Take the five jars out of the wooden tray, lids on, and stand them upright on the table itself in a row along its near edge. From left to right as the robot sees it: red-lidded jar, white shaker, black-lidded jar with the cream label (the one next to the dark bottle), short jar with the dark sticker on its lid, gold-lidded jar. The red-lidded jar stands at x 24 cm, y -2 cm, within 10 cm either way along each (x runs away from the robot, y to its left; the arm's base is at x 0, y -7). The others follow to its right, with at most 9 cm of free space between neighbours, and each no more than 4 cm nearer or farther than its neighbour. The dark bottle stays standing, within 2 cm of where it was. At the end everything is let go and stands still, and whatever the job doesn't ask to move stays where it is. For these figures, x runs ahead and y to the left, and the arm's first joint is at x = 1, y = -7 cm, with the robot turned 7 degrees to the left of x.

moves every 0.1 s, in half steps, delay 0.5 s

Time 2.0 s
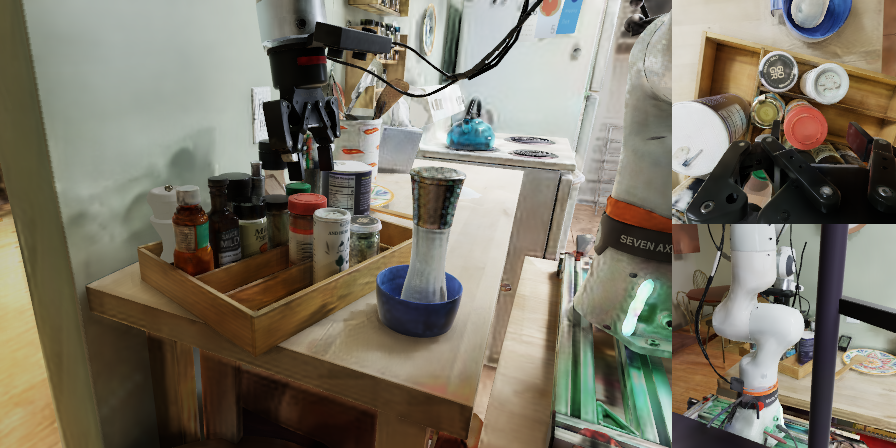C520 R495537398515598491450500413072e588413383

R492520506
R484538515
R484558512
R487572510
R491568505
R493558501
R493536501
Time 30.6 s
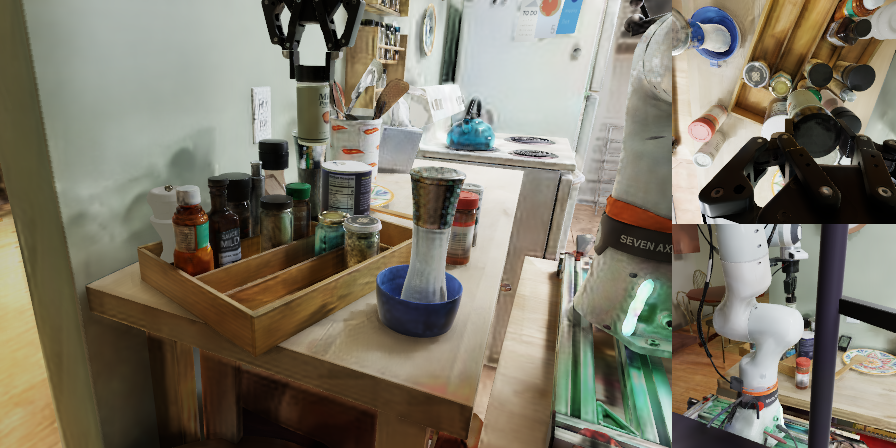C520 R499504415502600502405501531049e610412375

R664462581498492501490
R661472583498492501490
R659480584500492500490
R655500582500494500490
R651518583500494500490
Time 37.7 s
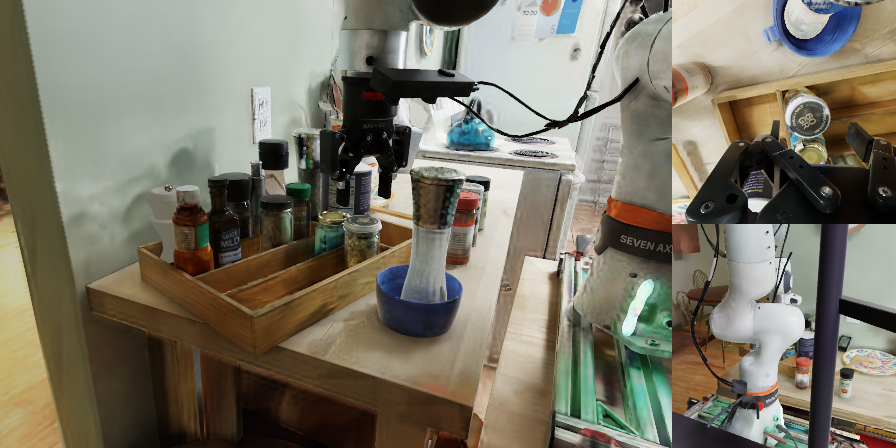C520 R513546399501600500419501441072e607411382

R500532500
R500548500
R502562499
R504558499
R506550498
R506532498
R506518498
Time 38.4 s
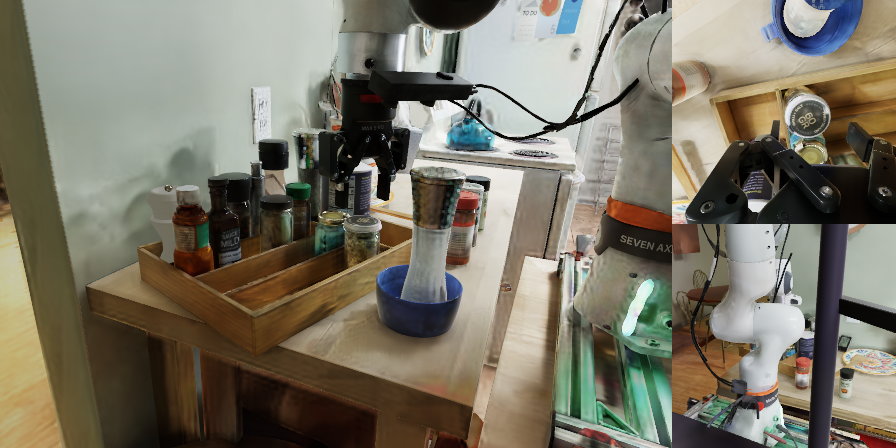C520 R512548399500600500419500441072e605411382

R506508498
R506502498
R506500498
R506500498
R506500498
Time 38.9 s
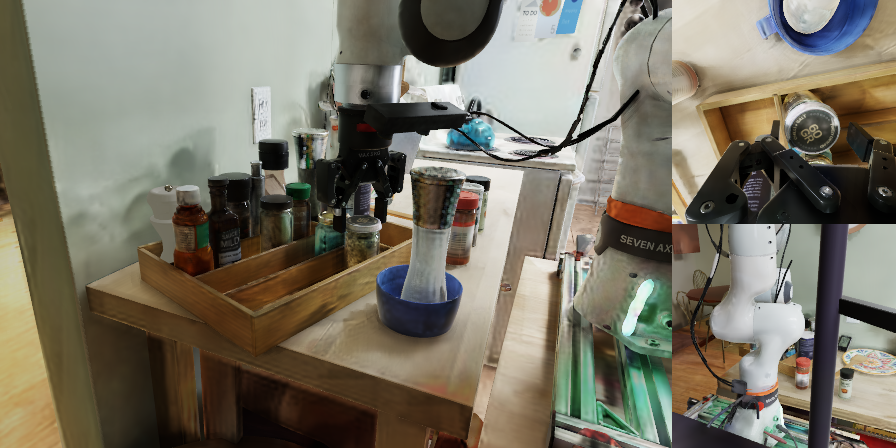C520 R512556399501600501419501441072e597412383

R504498499
hold
R502496499
R500496500
R500496500
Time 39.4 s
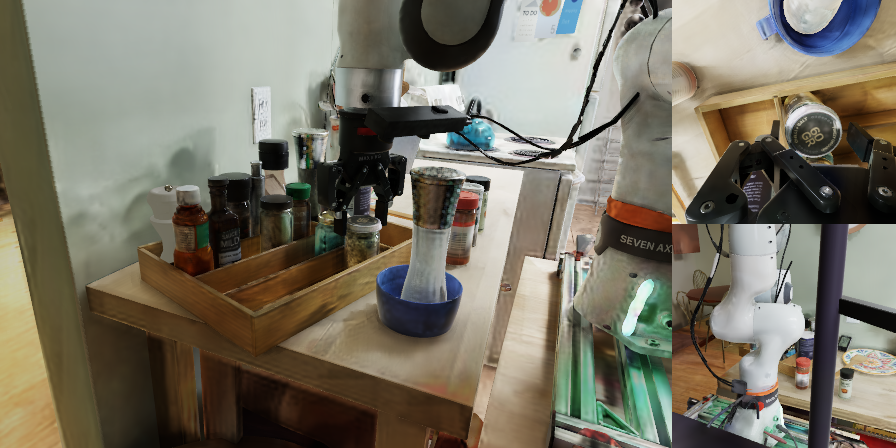C520 R513557399501600500419501441072e596412383

R500498500500500500460
R500500500500500500460
R502500499500500500460
R502500499500500500460
R500500500500500500460
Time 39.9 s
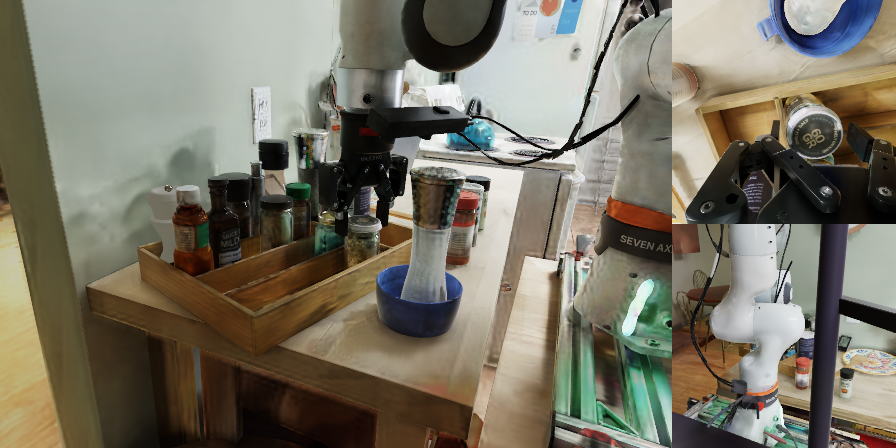C520 R513557399501600500419501441072e597412383

R500500500500500500460
R503488500500500500460
R504476499
R506454498
R507436499
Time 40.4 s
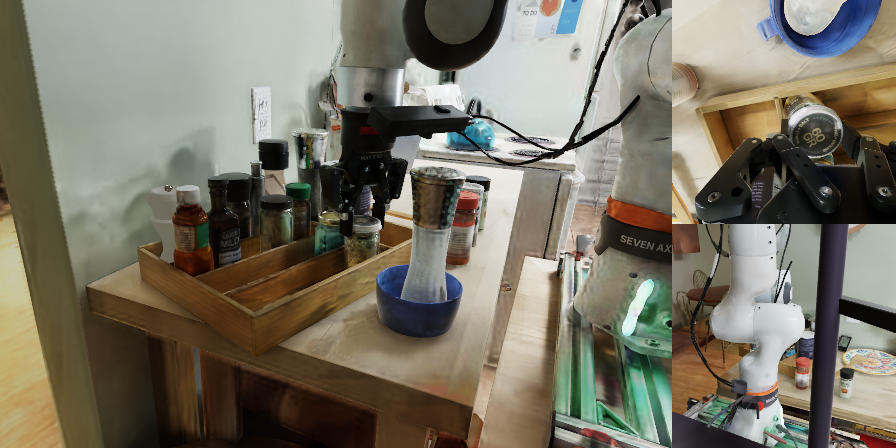C520 R513556399500600500419501441056e597412383

R509414498
R510396500
R518374507
R522356516
R549362550
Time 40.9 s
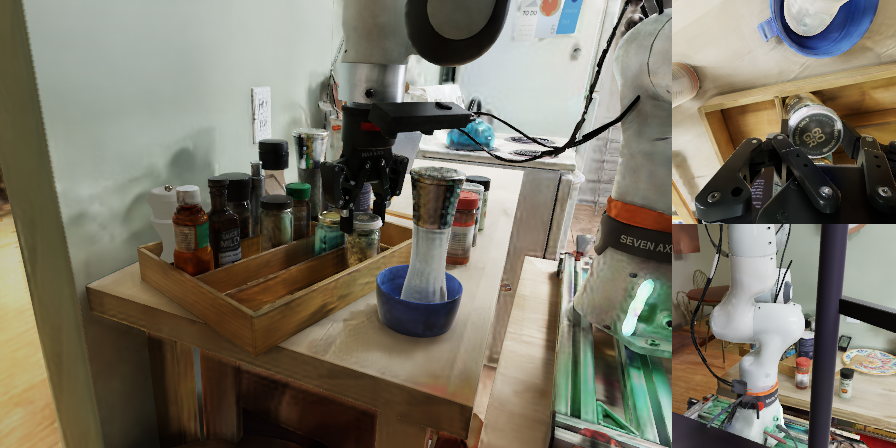C520 R513554399500600500419500441056e602412382

R573374585
R599404618
R612430638
R621454647
R624468647
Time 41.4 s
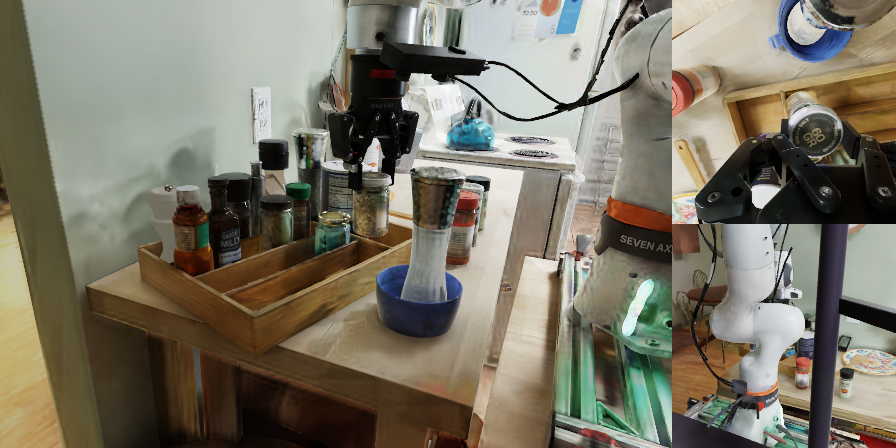C520 R516535399500600499420500441056e620413379

R625476646505500496490
R625478648505500496490
R625480648506500495490
R625480651506502495490
R627478654505502494490
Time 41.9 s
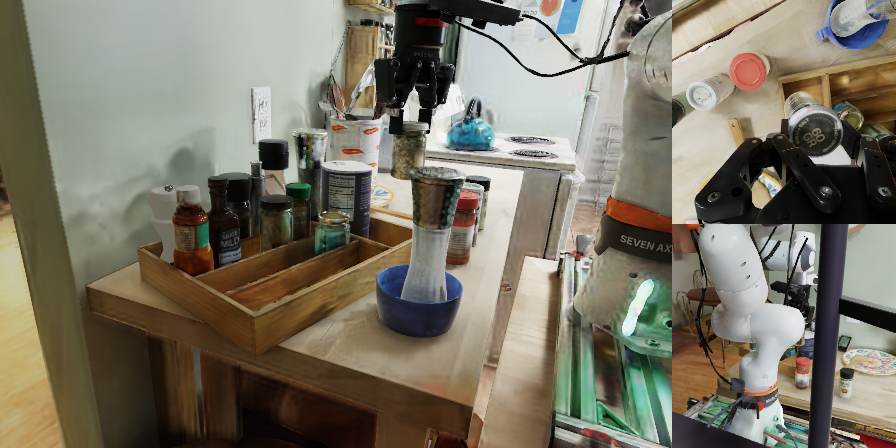C520 R534522421499600498419498441056e638419374

R628476659504502492490
R632478664504502489490
R634482667505502486490
R618528656505502486490
R601574647503504485490
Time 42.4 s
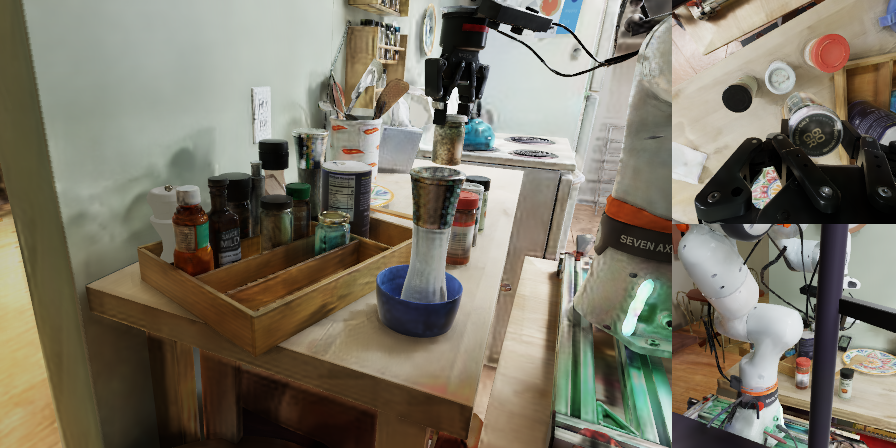C520 R555522446496600498420496440056e642422369

R570624613505504486490
R547654583505502484490
R525648549505500484490
R515634526503500485490
R513602517503502488490
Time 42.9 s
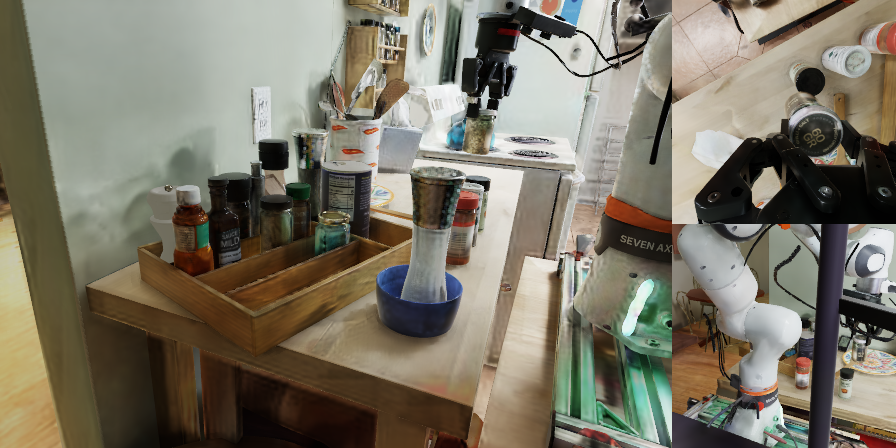C520 R575523469493600498420493440056e637419374

R515576519504502489490
R516550521507502492490
R516536523506502495490
R513522523506500495490
R513514523505500496490
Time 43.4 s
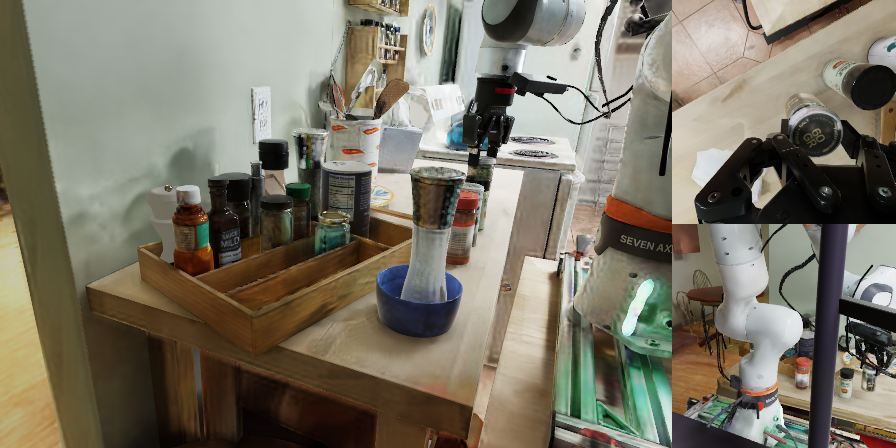C520 R579550474497600498420496440056e621414388

R511506524505500496490
R510502525505502496490
R510500525505502496490
R510500525505502496490
R510500525505500496490
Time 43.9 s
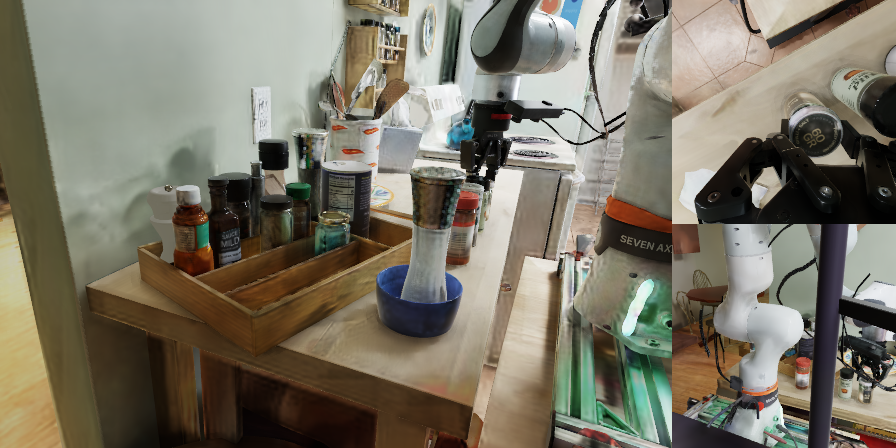C520 R579558472499600498420498441056e612413394

R510500525505500496490
R511500524505500496490
R510498520
R508498514
R505498506
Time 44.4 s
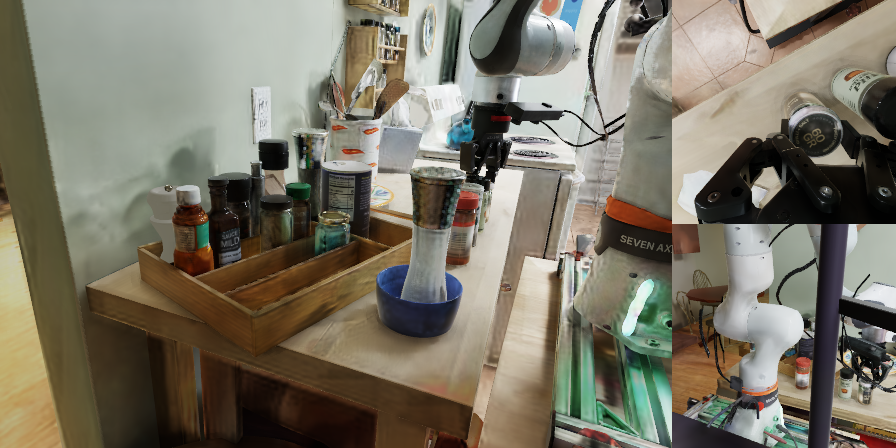C520 R579558473499600498419498441056e611413395

hold
hold
hold
hold
R499498498500500500518
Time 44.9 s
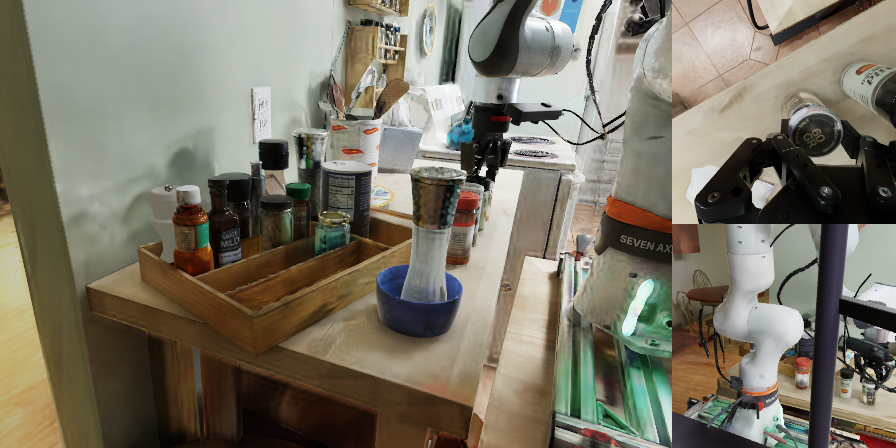C520 R581559476500600500419500441056e609413396

R499500498500500500518
R499498498500500500518
R499498498500500500511
R501480494
R501460492
R490418475
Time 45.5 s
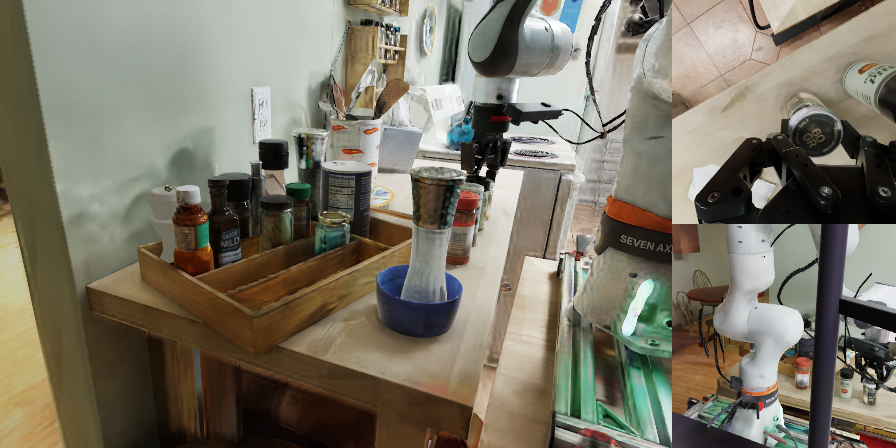C520 R581559476500600500419501441063e609413396

R479380460498506504500
R438380437503510508500
R405394417507514509500
R381424389507514509500
R374450370506514505500
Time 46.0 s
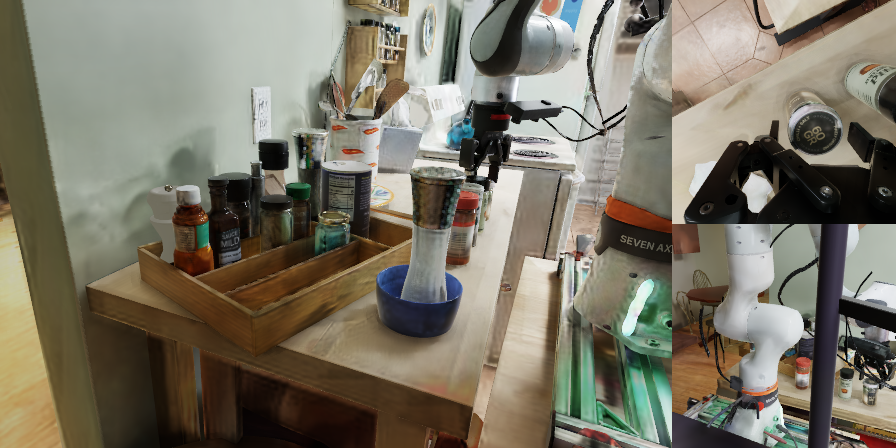C520 R581556476503600501421503439074e613413393

R377466360505514504490
R377470358505516504490
R377470358504516505493
R379470356502516506500
R380472358502518506500
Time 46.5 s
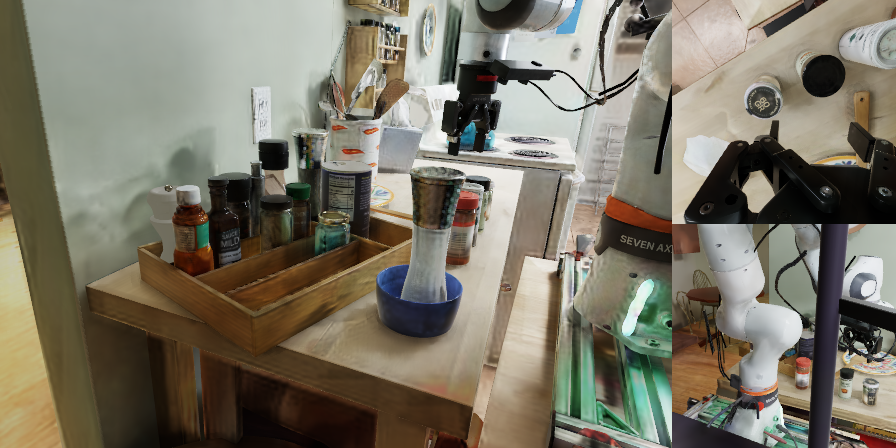C520 R563538464498600506418501443074e627415379

R382474361504518505500
R381480362502518503500
R377484368502516503500
R372500374504516502500
R367520378504518502500
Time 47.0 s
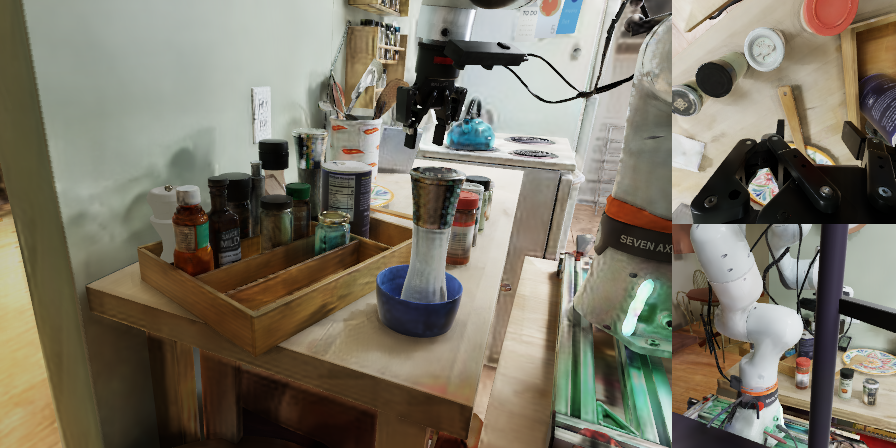C520 R536531441494599513415501448064e630416374

R392560404500516500500
R418596427497512500500
R453602458495510496500
R475594481496508495500
R489562496498506497500
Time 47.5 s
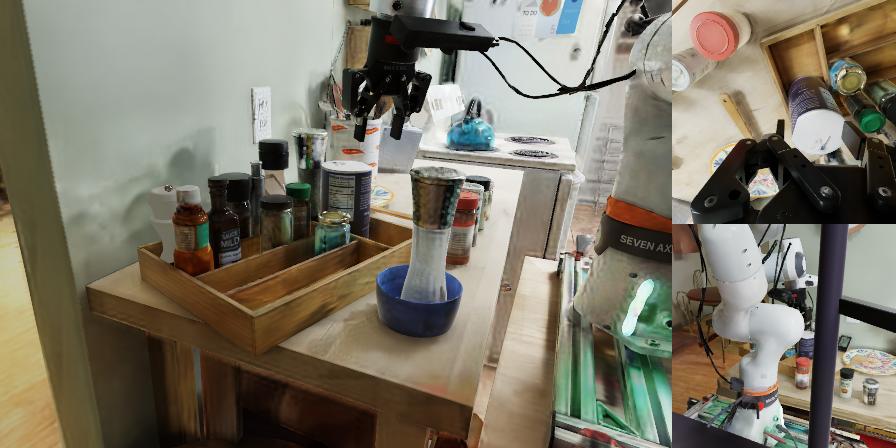C520 R513526418490598520411500454064e624414373

R493536501499506498500
R497518500
R499510498
R500508497
R502510496
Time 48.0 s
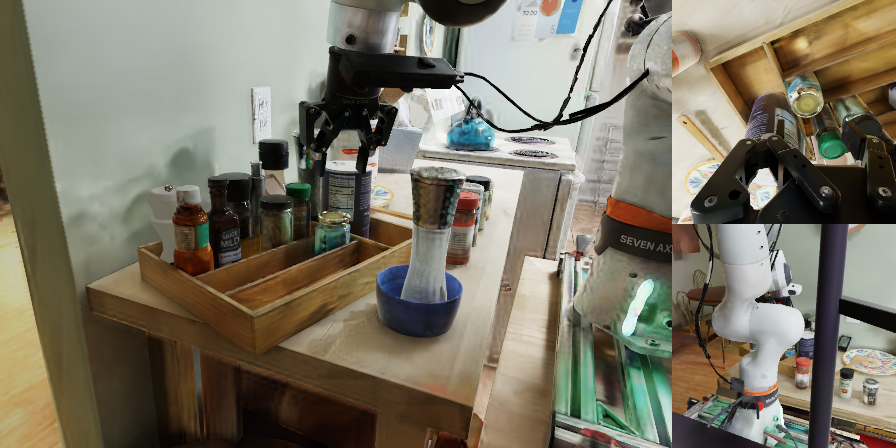C520 R504540409491598519410500457064e607411376

R502510496
R500508497
R500506500
hold
hold
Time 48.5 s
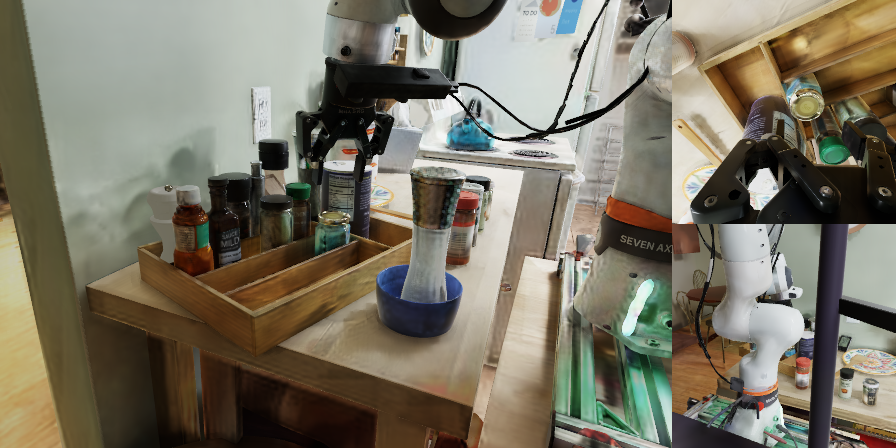C520 R503541409491598519409500459064e605411377

hold
hold
hold
hold
hold
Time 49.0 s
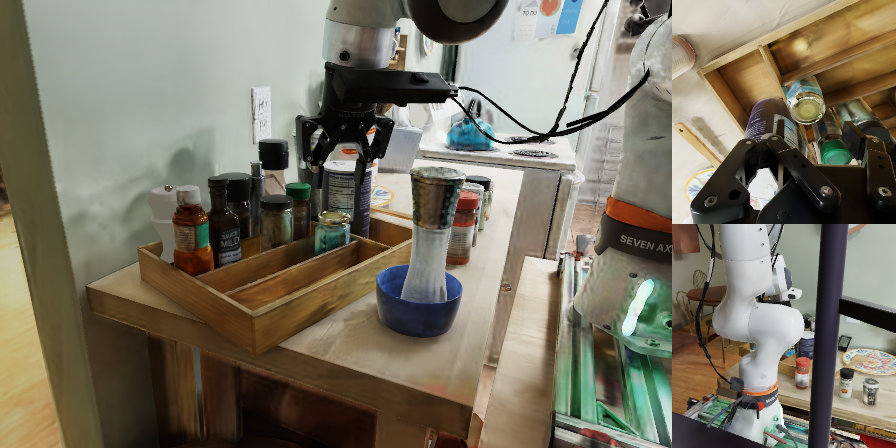C520 R503542409492598519409500460064e603411377

hold
R498516504498492497500
R494534512495486496500
R494554512495488496500
R496570511495490496500
R497576510498494497500
R499574506
R500558503
R498542501
R497522500
R496510501
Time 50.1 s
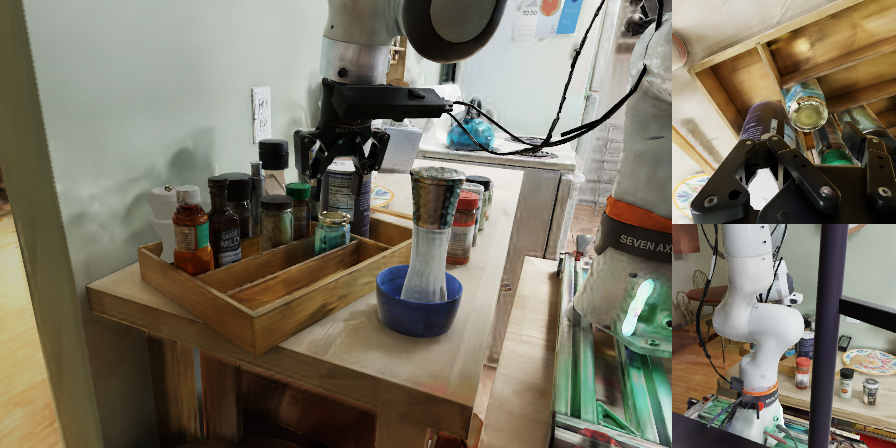C520 R502550409492598517411500455064e596412380

hold
hold
hold
R501500502498500501460
R501500502498500501460
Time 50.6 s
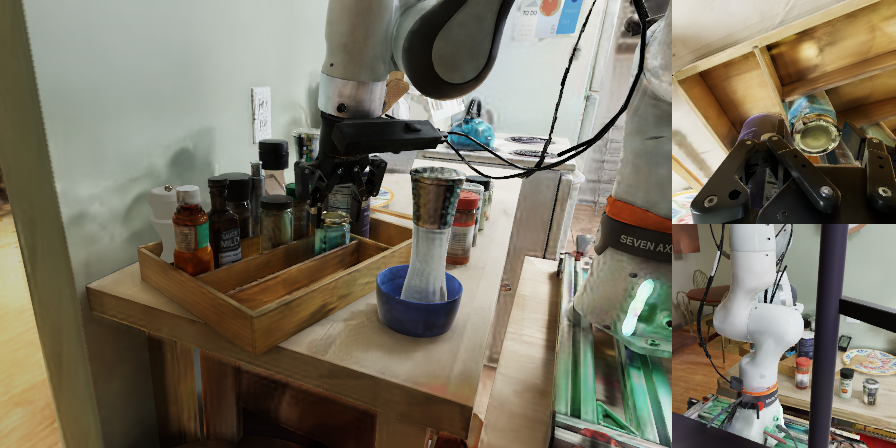C520 R503558410493598517411501454064e588413384

R503500500500500500460
R504502499500500500460
R504502499499500498460
R504502499499500498460
R504502499499500498460
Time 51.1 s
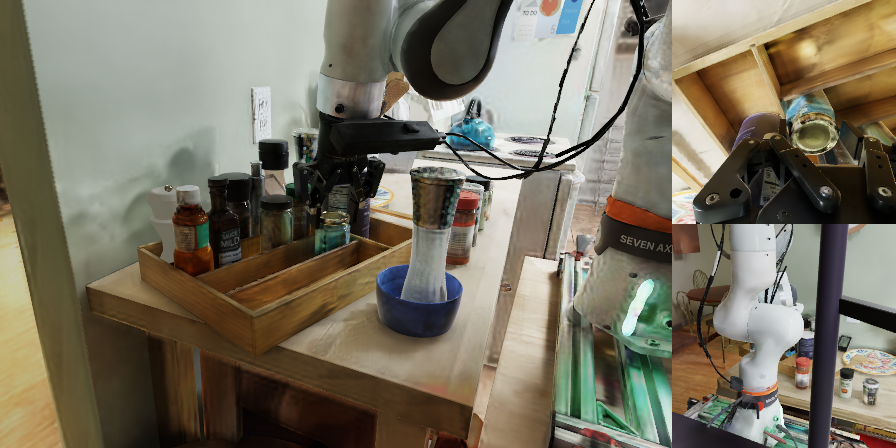C520 R502558410492598517411500454050e588413384

R504502499
R504502499
R504502499
R504502499
R504502499
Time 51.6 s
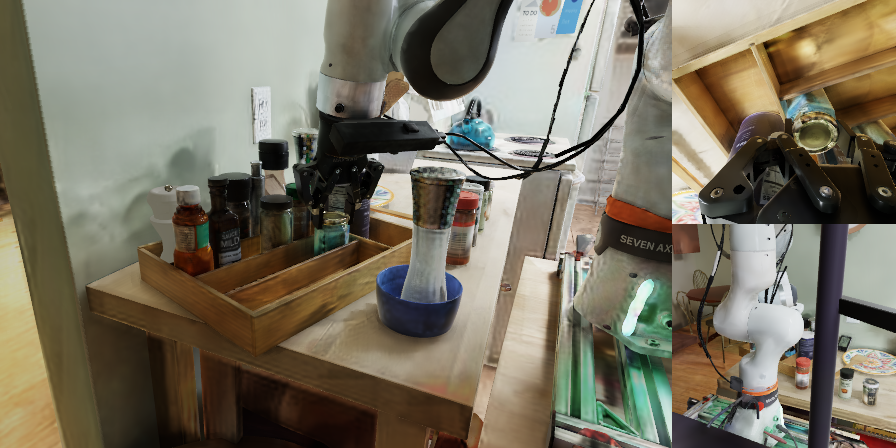C520 R502558410492598517411500454049e588413384

R504502499
R504502499
R504502499
R506488498
R509476498
R510454497
R510434497
R508404494
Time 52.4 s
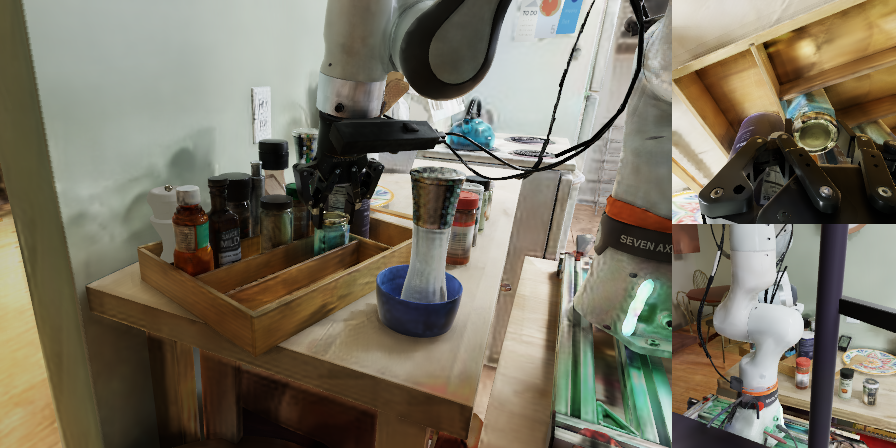C520 R502558410492598516411500454049e588413384

R509382493
R522356483
R533338474
R547318469
R553302467503498508490
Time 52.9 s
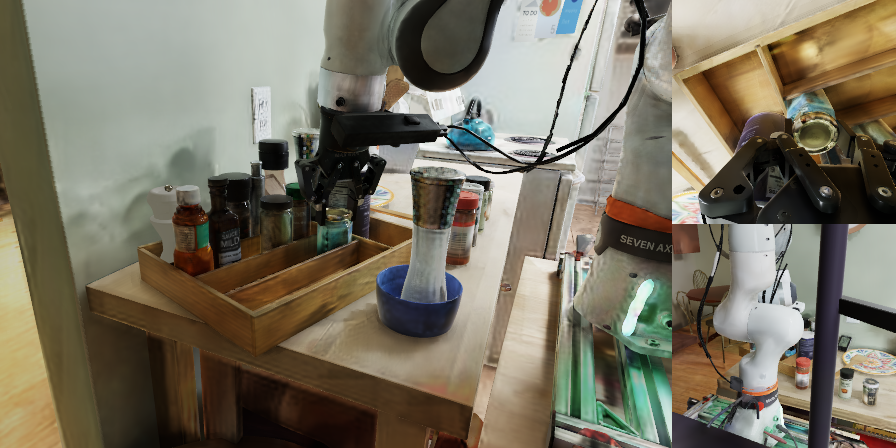C520 R503554410494599514411501455049e593412382

R572324508503498508490
R585352548502500509490
R598406596501500507490
R602450628501500507490
R608482646
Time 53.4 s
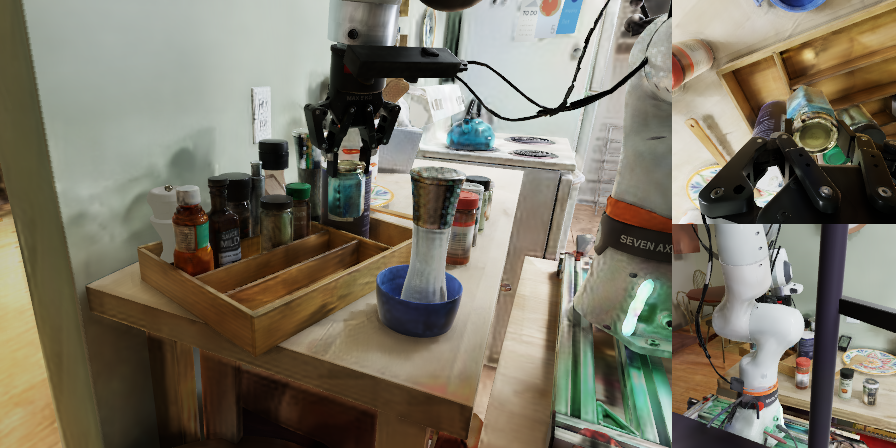C520 R509531406496599515411503455049e615413374

R612496654505500504490
R612498654507500502490
R606498653508500504490
R603496656509500505490
R600498658509498505490
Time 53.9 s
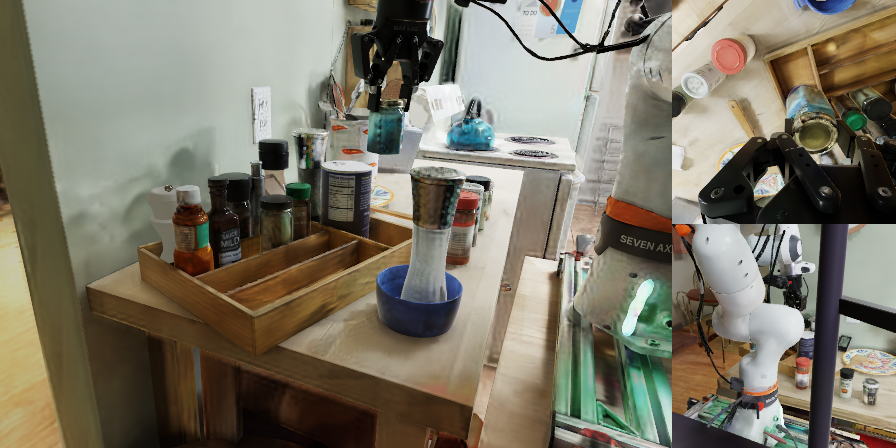C520 R525515421493599513411500454049e636419368

R601500660509498505490
R602504664510500503490
R603504668508500501490
R606506673509500498490
R614510673510500497490
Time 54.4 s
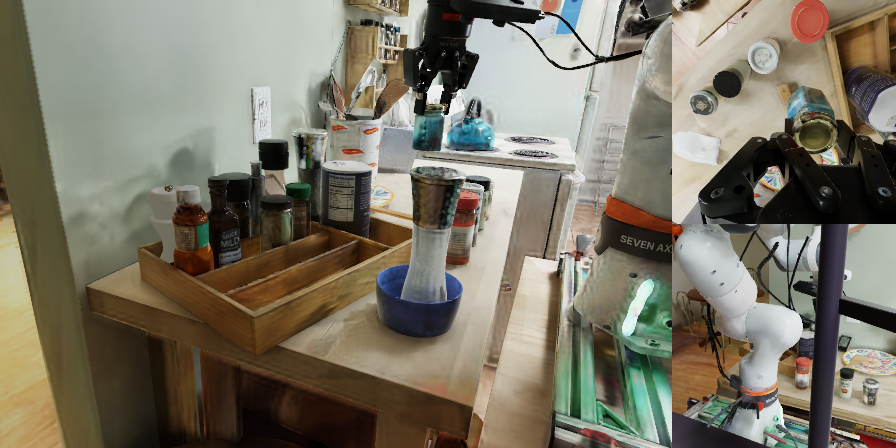C520 R547518448494599512411500455049e639421365

R621514669509502495490
R627536657511502494490
R628556646509500493490
R598596616508500494490
R565628591506500495490
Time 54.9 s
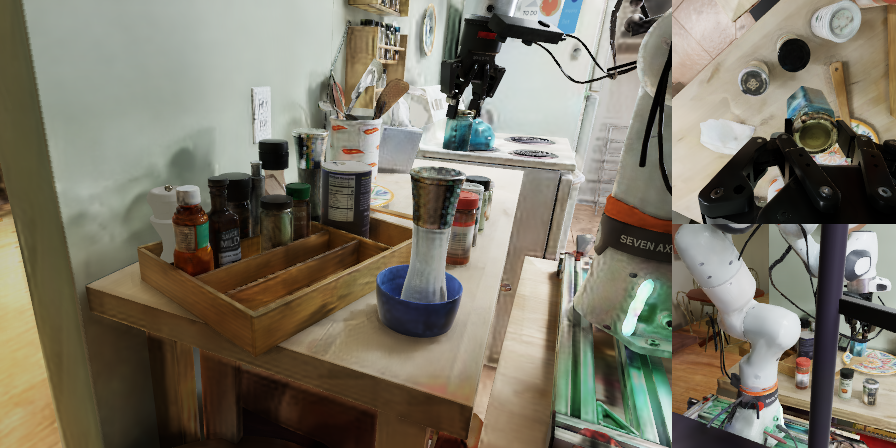C520 R567522472490599512411496454049e634418370

R531632560507500492490
R513624540507500489490
R507596525509500488490
R507570522510500490490
R510542525511500491490
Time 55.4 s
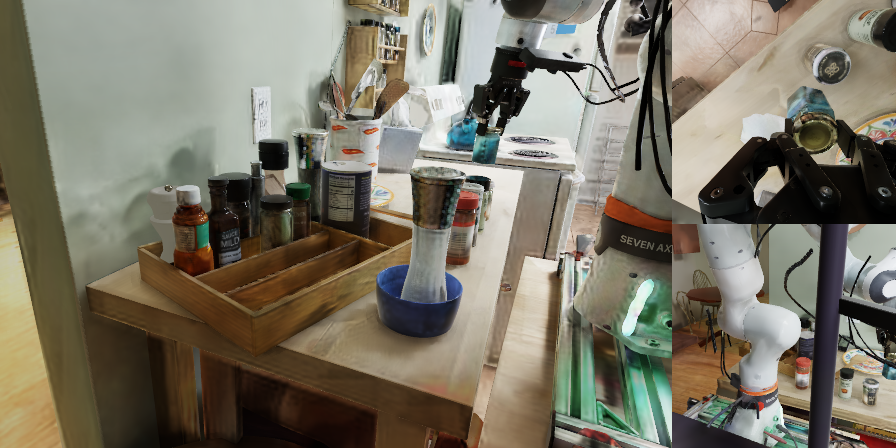C520 R588537491488598513411495454049e623414384

R512524529512498493490
R513510530512498493490
R509500531511498494490
R513500523508500494490
R513500517505500494490
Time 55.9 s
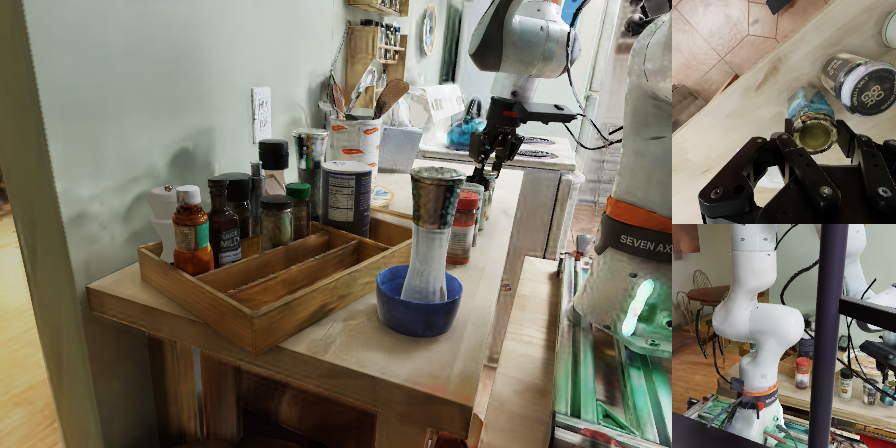C520 R588559490489599511411496455049e602414400

R500500500500500500490
hold
hold
hold
R500500500500500500514
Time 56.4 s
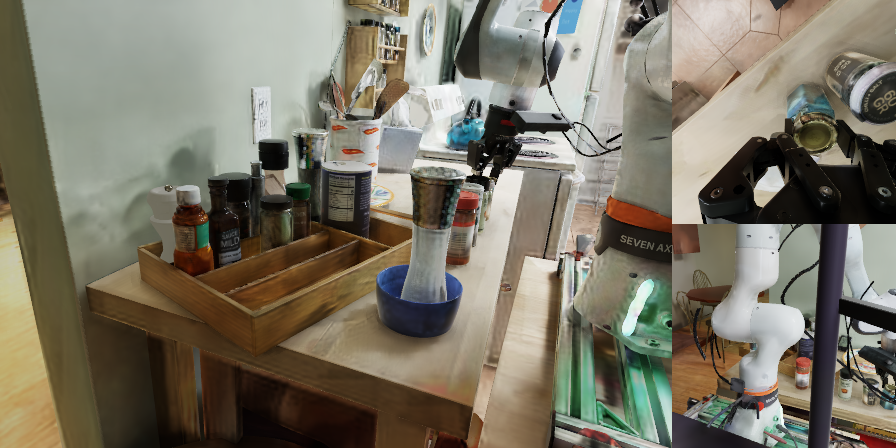C520 R587560492489598514411497455049e594415402

R500500500500500500514
R500500500500500500514
R499496506502500499508
R497474512
R497454512
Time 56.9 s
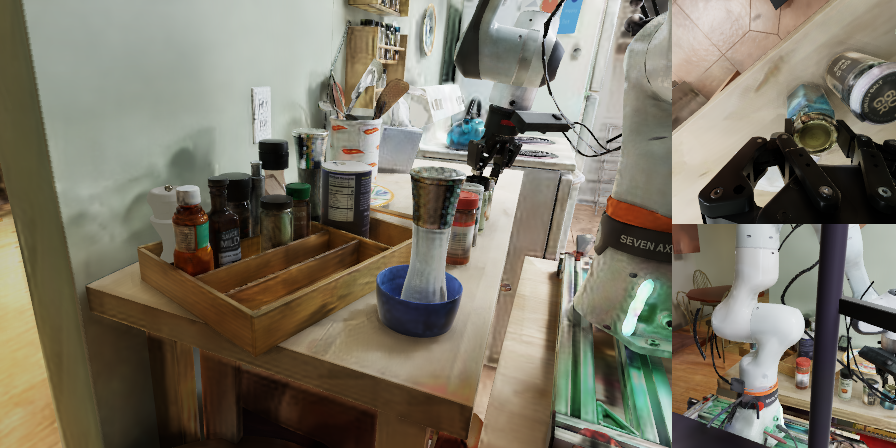C520 R587560492489598514411496455049e594415402

R493418513
R483388508503504510500
R484382505504504515500e668494410
R488380507505506516500
R492410506504506512500
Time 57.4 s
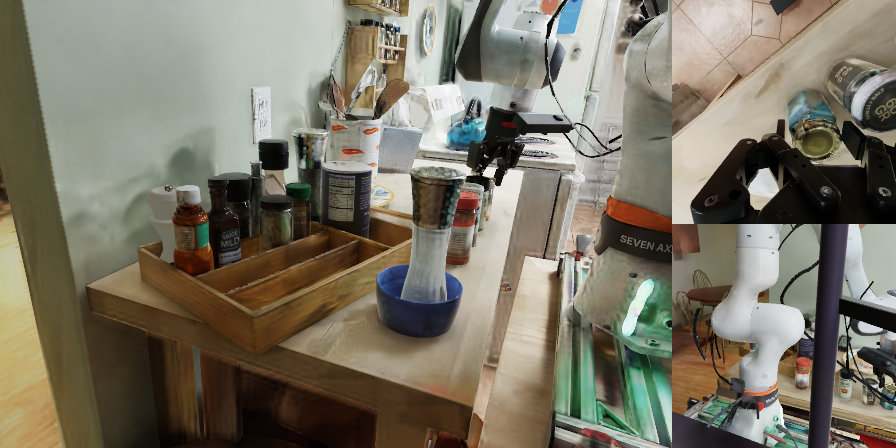C520 R589560491493599512412500453063e598415401

R493444501502504506500
R496472498
R498486497
R500492497
R502492499
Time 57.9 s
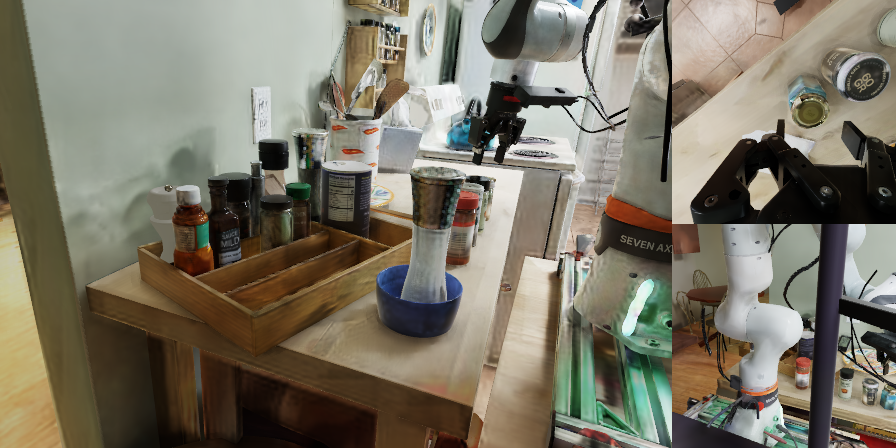C520 R588545492490599513412497453063e615413393

R503492500
R501490502
R501492502
R501494502
hold
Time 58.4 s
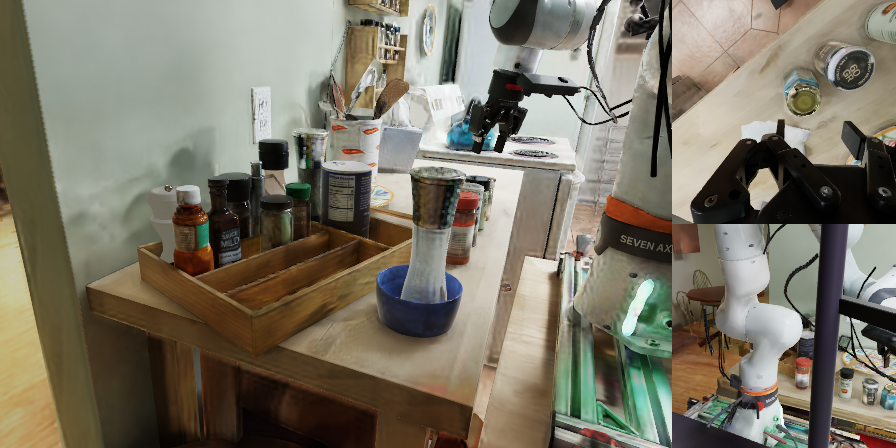C520 R587542492489599514412497454063e620413389

hold
hold
hold
hold
hold
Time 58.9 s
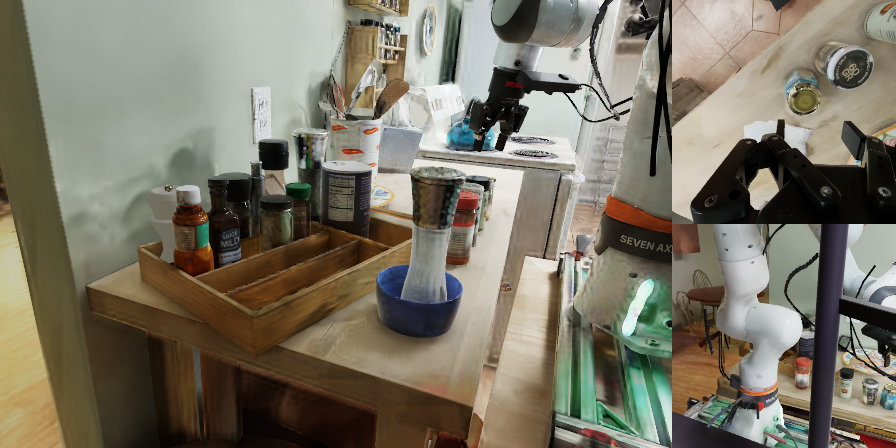C520 R587541492489598514411497455063e621414388

hold
hold
hold
hold
hold
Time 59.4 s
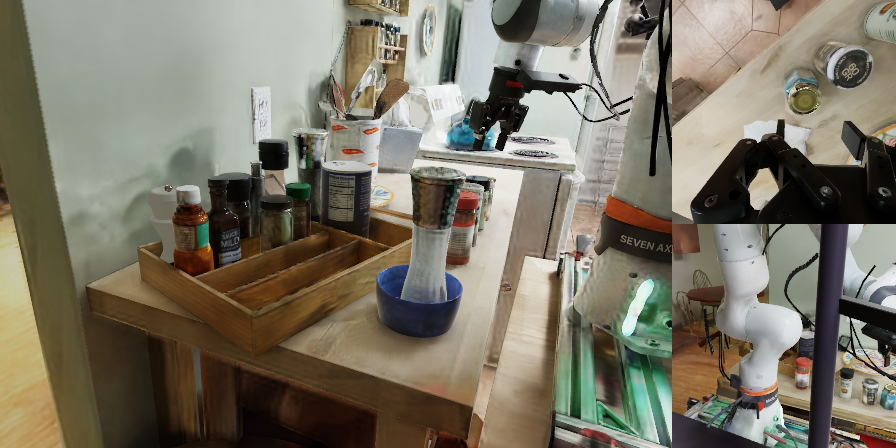C520 R587541492489598514411497455063e621414388

hold
hold
hold
hold
hold
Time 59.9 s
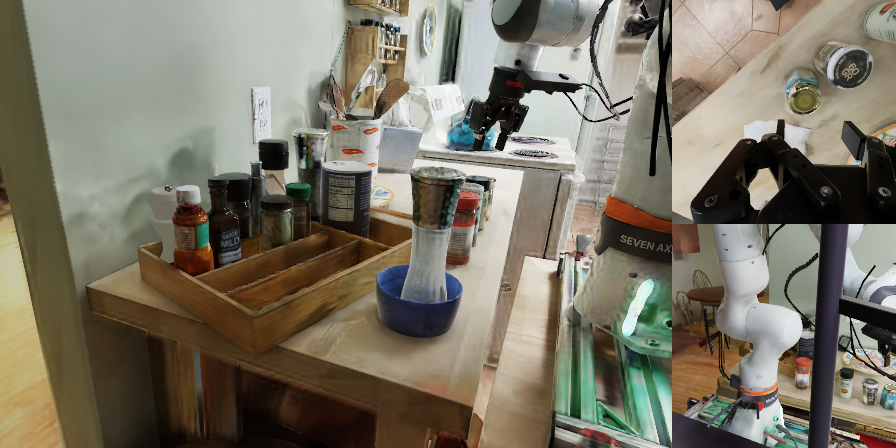C520 R587541492489598514411497455063e621414388

done
